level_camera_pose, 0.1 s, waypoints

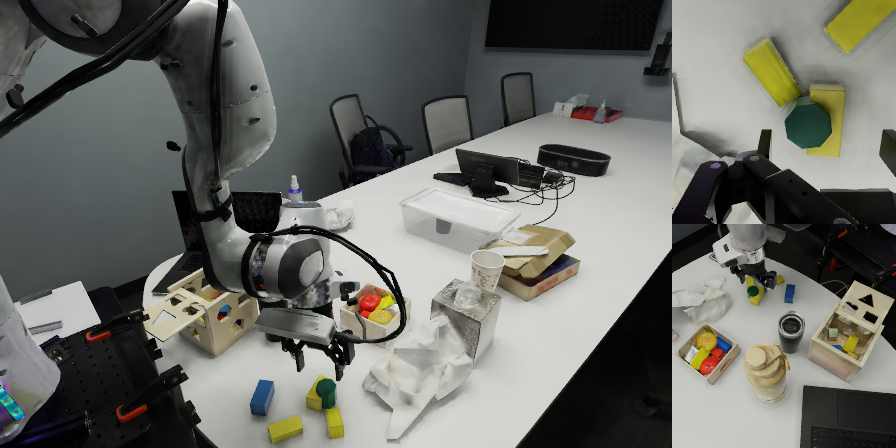R -44 605 558, 6 99 -13, -92 10 38, 80. Camera 675, -1 45 89, 100 2 0
R489651389506599487408510538080

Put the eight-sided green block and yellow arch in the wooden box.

R490653390505599488407509537080
